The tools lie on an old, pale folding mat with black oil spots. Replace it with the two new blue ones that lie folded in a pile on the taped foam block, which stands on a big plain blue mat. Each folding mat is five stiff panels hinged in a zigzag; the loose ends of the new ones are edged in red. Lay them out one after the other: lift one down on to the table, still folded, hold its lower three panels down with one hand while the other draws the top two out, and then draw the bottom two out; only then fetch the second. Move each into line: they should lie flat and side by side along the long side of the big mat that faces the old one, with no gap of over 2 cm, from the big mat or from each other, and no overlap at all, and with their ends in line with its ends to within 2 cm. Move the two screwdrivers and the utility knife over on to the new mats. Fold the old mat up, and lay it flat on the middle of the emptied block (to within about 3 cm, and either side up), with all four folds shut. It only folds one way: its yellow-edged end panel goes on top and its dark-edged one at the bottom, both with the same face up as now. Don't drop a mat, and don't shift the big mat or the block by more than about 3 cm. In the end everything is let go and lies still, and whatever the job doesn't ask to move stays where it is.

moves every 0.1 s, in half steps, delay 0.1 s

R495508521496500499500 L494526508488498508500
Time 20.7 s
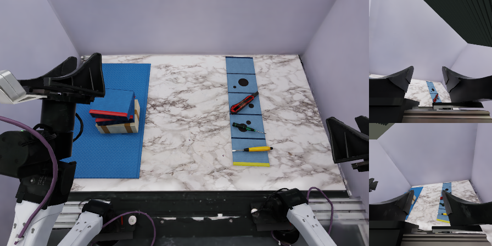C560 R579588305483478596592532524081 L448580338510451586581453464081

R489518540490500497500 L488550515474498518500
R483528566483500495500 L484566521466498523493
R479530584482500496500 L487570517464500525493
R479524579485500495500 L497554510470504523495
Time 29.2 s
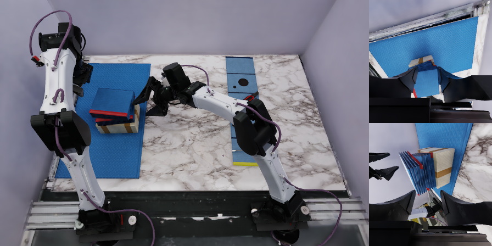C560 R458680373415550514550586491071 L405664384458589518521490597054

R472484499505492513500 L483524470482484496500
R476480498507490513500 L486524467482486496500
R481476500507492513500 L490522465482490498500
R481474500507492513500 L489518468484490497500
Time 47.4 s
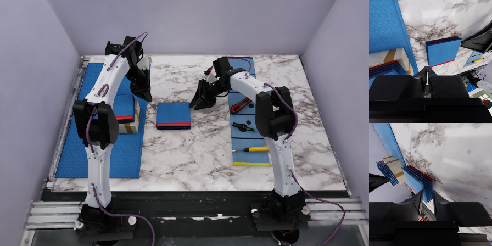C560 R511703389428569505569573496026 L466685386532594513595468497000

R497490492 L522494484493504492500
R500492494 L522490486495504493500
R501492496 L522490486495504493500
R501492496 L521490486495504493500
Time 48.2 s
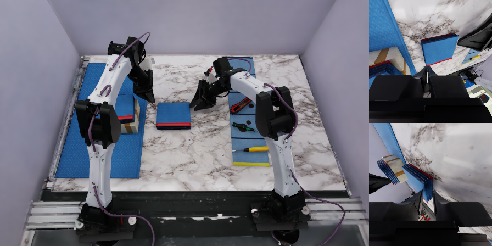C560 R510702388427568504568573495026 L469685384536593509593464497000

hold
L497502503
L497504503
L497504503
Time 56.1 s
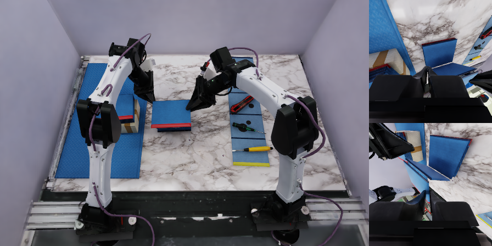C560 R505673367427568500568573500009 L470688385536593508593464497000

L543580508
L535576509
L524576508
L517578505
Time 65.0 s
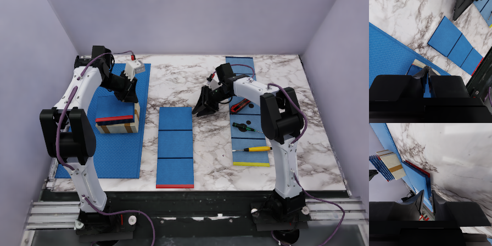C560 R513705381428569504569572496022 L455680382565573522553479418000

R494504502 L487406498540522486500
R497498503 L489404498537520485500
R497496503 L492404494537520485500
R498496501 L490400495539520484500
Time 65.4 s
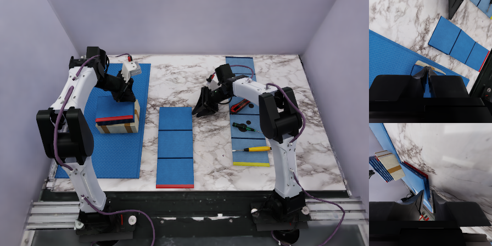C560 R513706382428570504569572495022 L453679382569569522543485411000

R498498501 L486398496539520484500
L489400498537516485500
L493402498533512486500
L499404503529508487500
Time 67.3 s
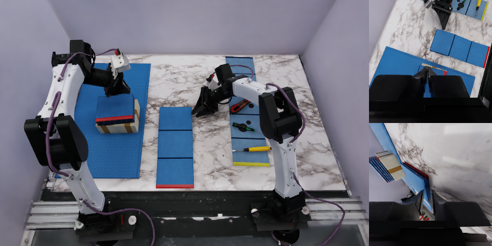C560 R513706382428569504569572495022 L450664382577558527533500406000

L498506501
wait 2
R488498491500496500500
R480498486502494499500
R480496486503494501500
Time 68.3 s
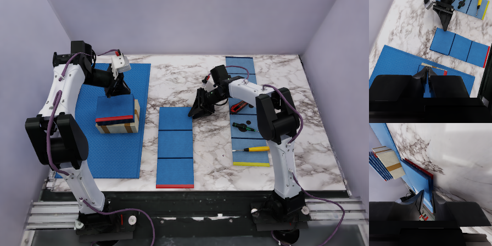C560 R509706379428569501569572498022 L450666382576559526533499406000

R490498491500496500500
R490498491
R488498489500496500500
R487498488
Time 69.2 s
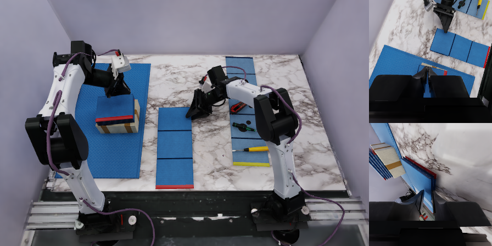C560 R506705377427569500569573500022 L450666382576559526533499406000

R495500493
R495500493
R498500494
R499500496
hold
R504502499
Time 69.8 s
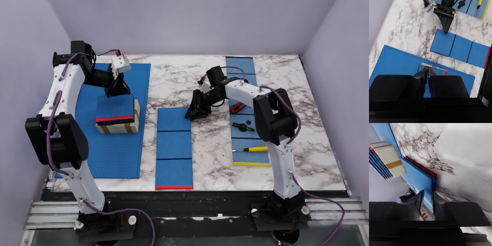C560 R505705377427569499569573500022 L450666382576559526533499406000

R506502500
R506502500
R504502501
R504500501
R504500501
R504500501
R504500501
hold
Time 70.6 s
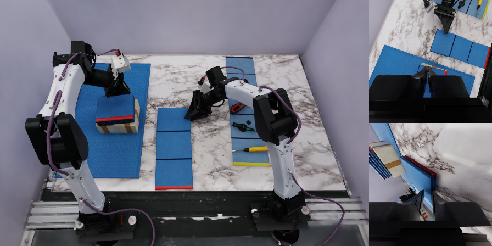C560 R505705376428569498569572500022 L450666382576559527533499406000

hold
R503500501502500499478
R503500501502500499478
R501498502503500501486
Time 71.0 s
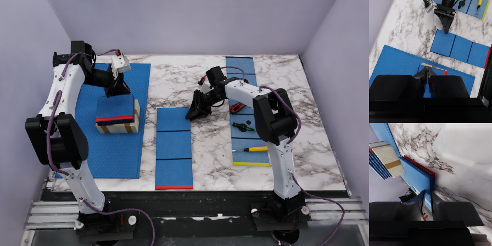C560 R505706376428569499569572500012 L450666382576559527533499406000

R500498500503500501491
R500498500501498502491
R500498500501498502491
hold
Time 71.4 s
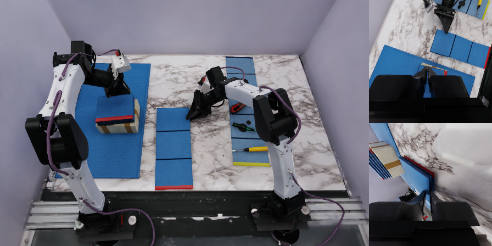C560 R505706376428569499569572500010 L450666382576559527533499406000

hold
hold
hold
hold
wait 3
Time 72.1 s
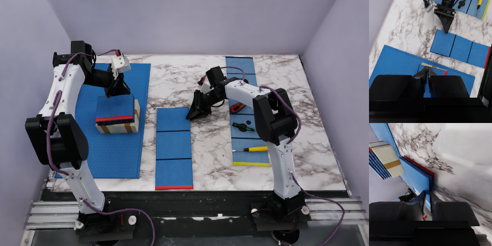C560 R506706376428569499569572501010 L450666382576559527533499406000

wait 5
R497474503515500499491
R498450507528500501491
R497436533542500500491
R495428563553502500491
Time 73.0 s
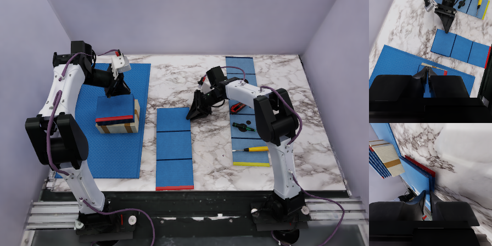C560 R506704376428569500569572503010 L450666382576559527533499406000

R489436595557502499491
R490446616557504499491
R491454612551504499491
R492466613548506498491
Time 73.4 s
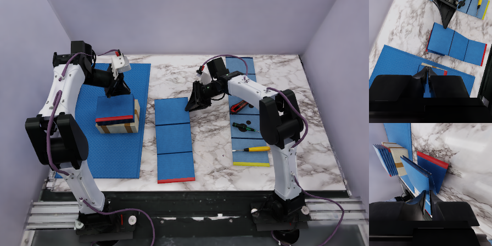C560 R504693383426567512567571521010 L450666382576559527533499406000

R496488614544506497491
R501504604535508496491
R505500609537508497492
R507492610539510497492
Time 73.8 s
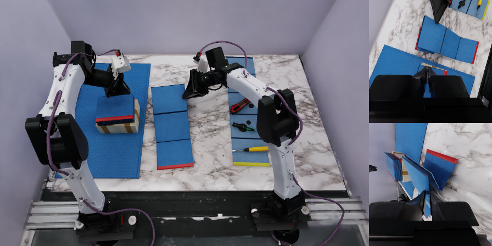C560 R501688393425563520566567534009 L450666382576559527533499406000

R505484611540510499492
R508488593533510497492
R509492584529510498492
R508496576527510497492
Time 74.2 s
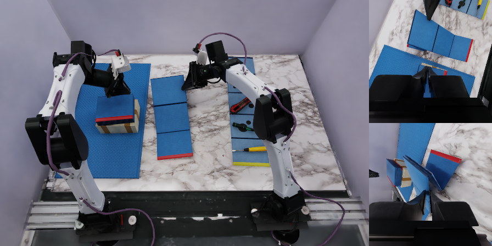C560 R501685403425560528565562543009 L450666382576559527533499406000

R507498574525510498492
R508500571523512498492
R511500566521512499492
R511500562518512498492
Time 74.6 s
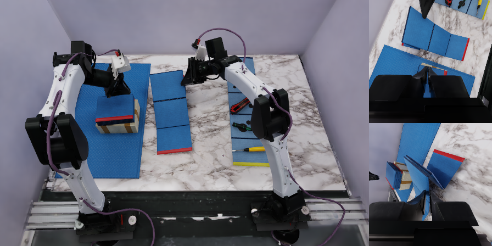C560 R500684407425558531565560547009 L450666382576559527533499406000

R512500564519512500492
R512498564519512500492
R513500559519512500492
R513500555516512498492
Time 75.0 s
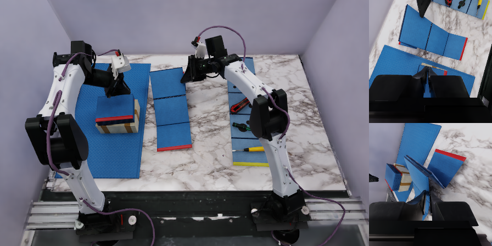C560 R500683410424557533565558550009 L450666382576559527533499406000

R511502549515512499492
R510502547513512500492
R512504545513512500492
R511504543513512500492
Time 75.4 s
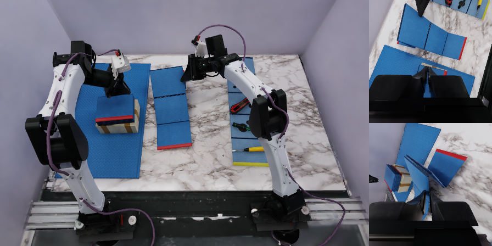C560 R500683412424556534565557551009 L450666382576559527533499406000

R513504542512512498492
R512504540510512499492
R510502535508510499492
R506500523507508502492
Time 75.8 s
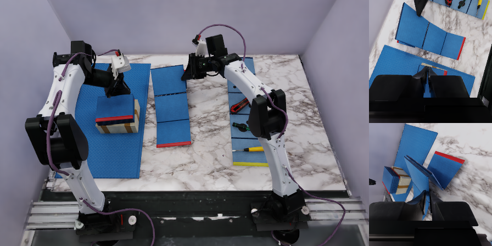C560 R501684415426556537567555550009 L450666382576559527533499406000

R500496511505504502492
R494494502
R494496494
R494500489
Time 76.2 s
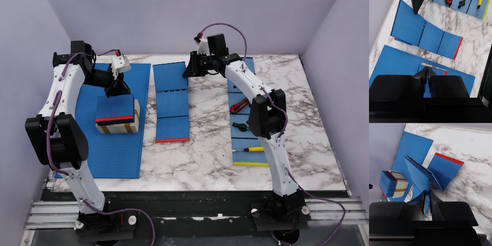C560 R502683418427554542569553550009 L450666382576559527533499406000

R495502487
R495500487
R497500486496498499492
R497498486496496499492
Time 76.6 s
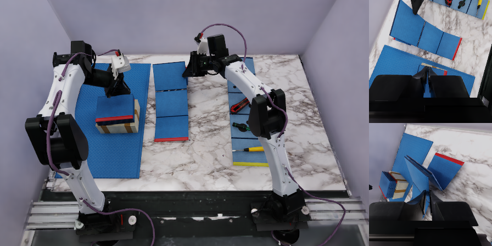C560 R502684419427553543568553550009 L450666382576559527533499406000

R497498486496496499492
R497498486495496498492
R497498486495496498492
R499484475491498499492
R502470465487498498492
R502460451483498500492
R501456442485498499492
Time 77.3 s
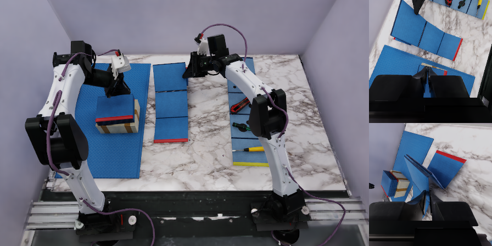C560 R502683416427555540568555548009 L450666382576559527533499406000

R500464430487500498492
R500472422492500501492
R496492418490500501492
R493508428492500501492
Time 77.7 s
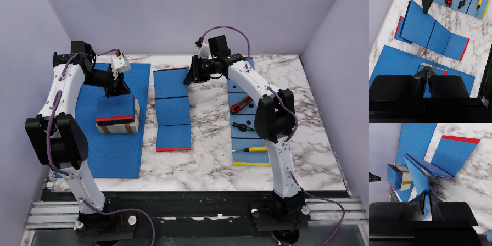C560 R503681404428561533569559542009 L450666382576559527533499406000

R493526443491502503492
R492542448486502503492
R490538465488502502492
R489548464482500502492
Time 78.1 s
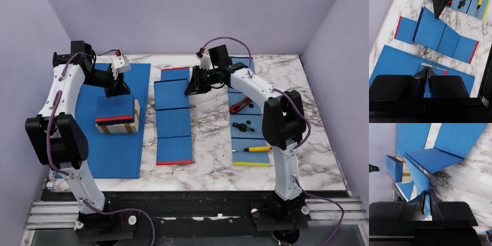C560 R504684393427563528569563537008 L450666382576559527533499406000

R492558458477502500492
R493554462477502502492
R493564469470502500492
R491562480468500501492
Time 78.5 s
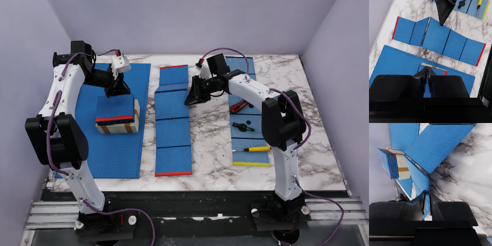C560 R504692386428566520569566529008 L450666382576559527533499406000

R492556488471500502492
R492568496466498501492
R495566504466498499492
R492556513470498500492
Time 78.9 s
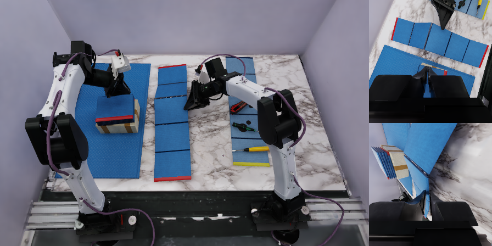C560 R503698384428568512569569520009 L450666382576559527533499406000

R496550514473500501492
R501538508479500501492
R503534509481500500492
R503532509484500502492
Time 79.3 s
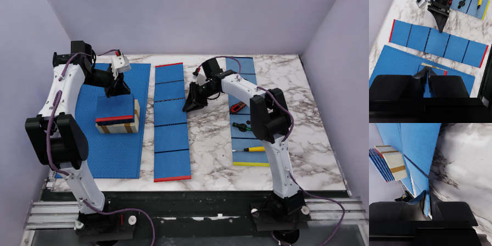C560 R502702385428569504569571513008 L450666382576559527533499406000

R502536512482500502492
R504540511481502500492
R505542513481502500492
R506536511485502499492
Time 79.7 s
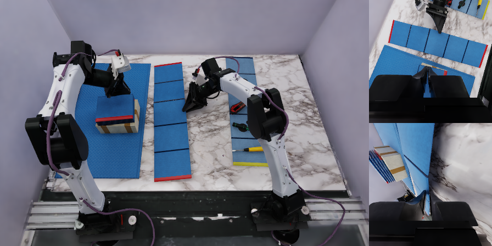C560 R501704386428569499569572509008 L450666382576559527533499406000

R506530511489502500492
R505526509492502501492
R505524509494502500492
R505524509
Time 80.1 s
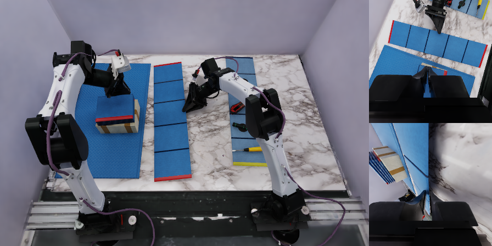C560 R501705386428569497569572506008 L450666382576559527533499406000

R505524509
R505524507
R506520506
R504514505
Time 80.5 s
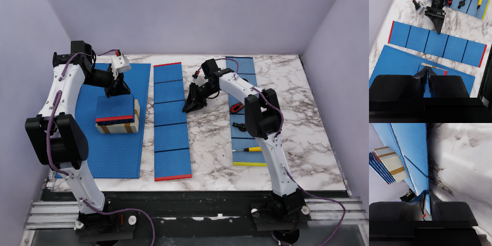C560 R501707386426567495567574504008 L450666382576559527533499406000

R504512505
R504512505
R504512505
R504510505
R503510503
R503508503
R503508503
R503508503
R503508503
R503508503
R503508503
R503508503
R503508503
R503506501
R503506501
R503506501
R503506501
R502506499
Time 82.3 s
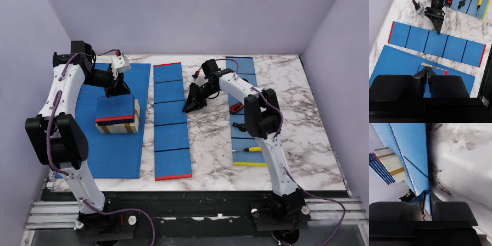C560 R502707387426568495567574504008 L450666382576559527533499406000

R502506499
R502504499
R502504499
R501504497
hold
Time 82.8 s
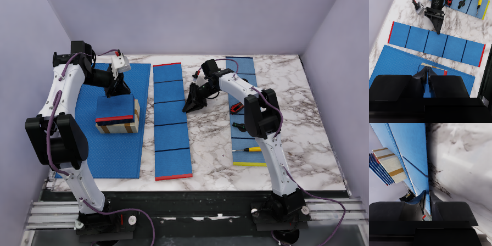C560 R502708387427568496568573504009 L450666382576559527533499406000

hold
R501498496
R501496496
R501496496
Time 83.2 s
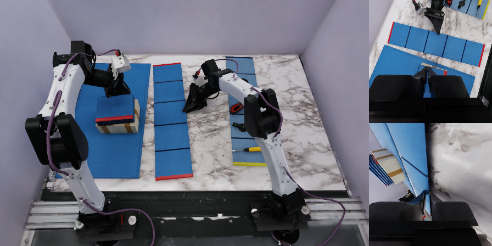C560 R502708387428569496569572504009 L450666382576559527533499406000

R499494496
R501490496
R499488496
R499488496
R497488497
R493488498499502503492
R490488501499504503492
R485488505499508503492
R481492507499510503492
R477496508499512503492
R480494505499508504492
R484490503499506504492
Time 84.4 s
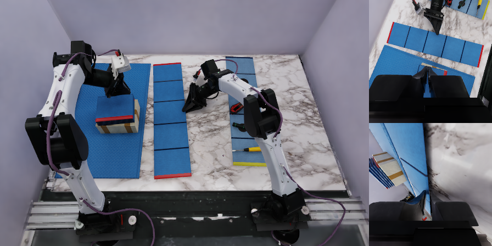C560 R501709388428570499570572501009 L450666382576559527533499406000

R485488501
R485486499
R486486496
R486486496
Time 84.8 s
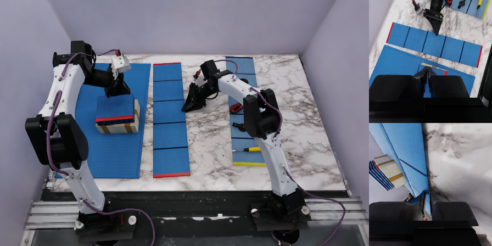C560 R501710389429570500570571500009 L450666382576559527533499406000

R488486496
R490486495
R492486496
R494486496
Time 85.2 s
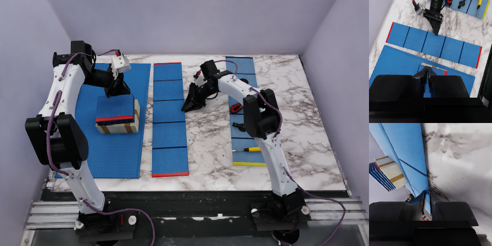C560 R501710389429570501570571498009 L450666382576559527533499406000

R494486496
R494486496
R494486496
R494486496
R494488496
R497488497
R497488497
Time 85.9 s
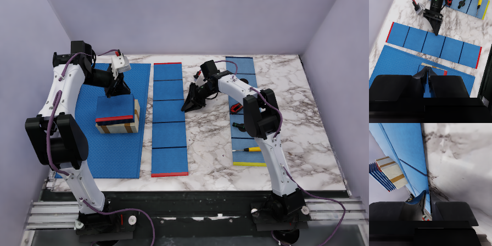C560 R500710389428570501570572498009 L450666382576559527533499406000

R497488497
R497490497
R497490497
R497490497
R497490497
R497490497
R497490497
R497490497
R497490499
R500490500
R501492502
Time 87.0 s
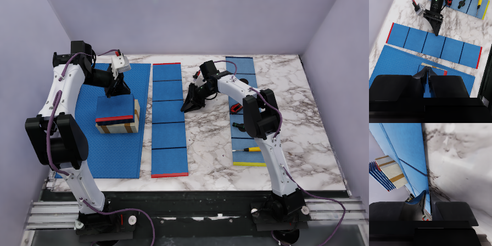C560 R500710389428570501570572499009 L450666382576559527533499406000

R503492501
R503492501
R503492501
R501494502
R501496502
hold
